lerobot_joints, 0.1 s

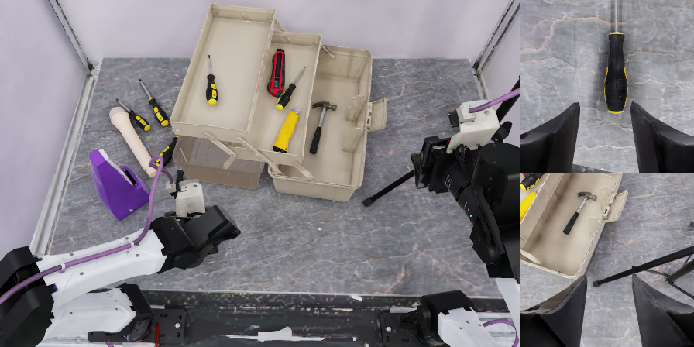R joints 11 40 57 -37 1 0, 248 -255 306, 92 17 -34, 18 -98 0, 46. L joints -52 65 31 -39 -37 -58, 179 195 53, 61 16 -77, 20 -98 -5, 46. Camera -169 17 962, 50 3 -87, 2 -100 -3
{"right_j1.pos": 10.5, "right_j2.pos": 40.2, "right_j3.pos": 57.1, "right_j4.pos": -36.6, "right_j5.pos": 0.5, "right_j6.pos": 0.3, "right_grip.pos": 51, "left_j1.pos": -52.5, "left_j2.pos": 64.7, "left_j3.pos": 31.0, "left_j4.pos": -38.5, "left_j5.pos": -36.6, "left_j6.pos": -57.6, "left_grip.pos": 52}

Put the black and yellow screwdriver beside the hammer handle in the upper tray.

{"right_j1.pos": 10.5, "right_j2.pos": 40.2, "right_j3.pos": 57.1, "right_j4.pos": -36.6, "right_j5.pos": 0.5, "right_j6.pos": 0.3, "right_grip.pos": 51, "left_j1.pos": -49.9, "left_j2.pos": 66.5, "left_j3.pos": 28.1, "left_j4.pos": -29.3, "left_j5.pos": -34.6, "left_j6.pos": -53.8, "left_grip.pos": 52}
